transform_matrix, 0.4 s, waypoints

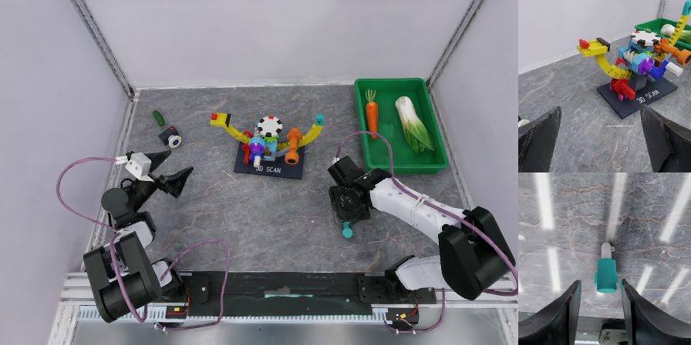R 184 -184 48, 18 3 -98, 15 -99 -1, 39. L 296 278 205, 77 -62 15, -63 -78 1, 80. Camera -149 24 948, 48 4 -88, 1 -100 -4
right matrix: 0.972 0.148 0.185 0.184 0.144 -0.989 0.035 -0.184 0.188 -0.007 -0.982 0.048; gripper: 0.039
left matrix: -0.106 -0.628 0.771 0.296 0.100 -0.778 -0.620 0.278 0.989 0.012 0.145 0.205; gripper: 0.080

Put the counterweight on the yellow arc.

right matrix: 0.974 0.132 0.187 0.184 0.128 -0.991 0.032 -0.187 0.189 -0.008 -0.982 0.037; gripper: 0.038
left matrix: -0.106 -0.628 0.771 0.296 0.100 -0.778 -0.620 0.278 0.989 0.011 0.146 0.205; gripper: 0.081
